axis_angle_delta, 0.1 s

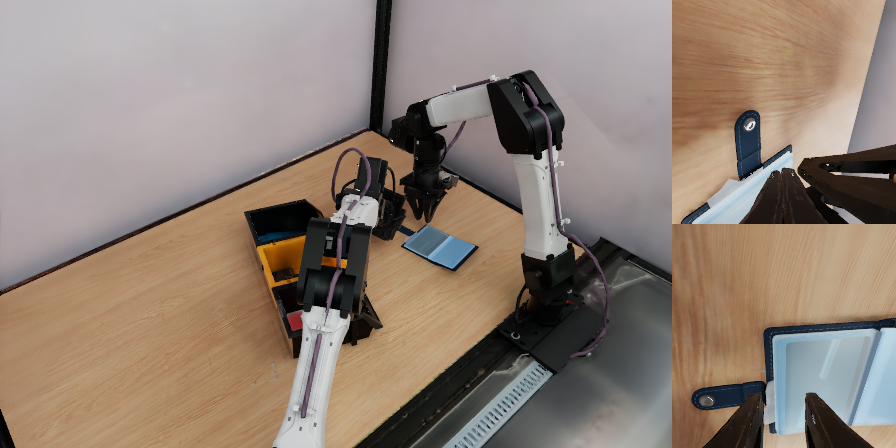R 329 -324 44, -16 9 -98, -98 -16 14, 22. L 356 -271 51, 14 -76 -63, 13 -62 77, 0. Camera -245 431 796, 58 -50 -64, -65 -76 0

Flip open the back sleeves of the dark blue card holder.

right position: 0.0 -0.2 -0.9; rotation: 0.03 -1.00 -0.04 0.3; gripper: 2.1
left position: 0.1 -1.1 -0.4; rotation: 0.18 -0.38 -0.91 1.0; gripper: 0.0
